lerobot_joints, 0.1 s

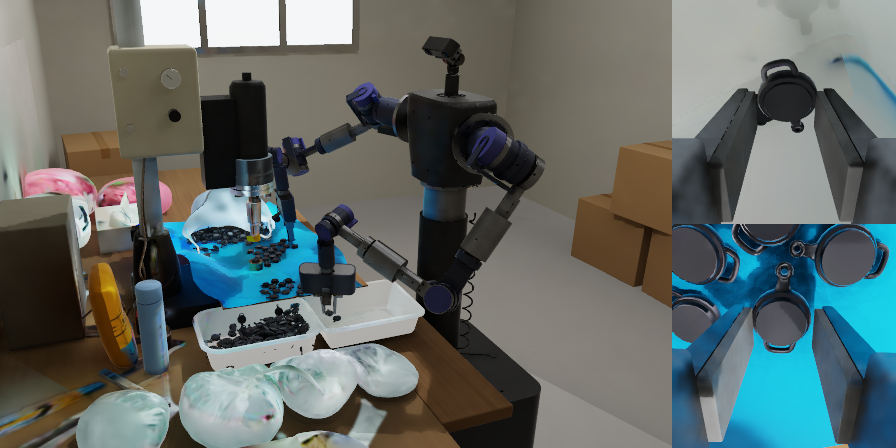R joints 140 -48 -127 -99 71 117 61, 381 -337 121, -13 1 -99, -8 -100 1, 25. L joints 57 86 -58 -90 -42 104 -123, 399 141 64, -15 -31 -94, 90 -43 0, 25. Camera 935 1678 930, -32 -88 -34, -94 34 0
{"right_j1.pos": 140.0, "right_j2.pos": -47.6, "right_j3.pos": -127.1, "right_j4.pos": -98.6, "right_j5.pos": 71.2, "right_j6.pos": 117.2, "right_j7.pos": 60.8, "right_grip.pos": 28, "left_j1.pos": 56.6, "left_j2.pos": 85.7, "left_j3.pos": -57.9, "left_j4.pos": -90.0, "left_j5.pos": -42.2, "left_j6.pos": 103.8, "left_j7.pos": -123.0, "left_grip.pos": 28}

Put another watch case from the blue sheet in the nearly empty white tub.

{"right_j1.pos": 140.1, "right_j2.pos": -47.6, "right_j3.pos": -127.0, "right_j4.pos": -98.6, "right_j5.pos": 71.3, "right_j6.pos": 117.3, "right_j7.pos": 60.8, "right_grip.pos": 16, "left_j1.pos": 55.9, "left_j2.pos": 85.3, "left_j3.pos": -58.7, "left_j4.pos": -91.3, "left_j5.pos": -43.0, "left_j6.pos": 105.3, "left_j7.pos": -123.5, "left_grip.pos": 16}
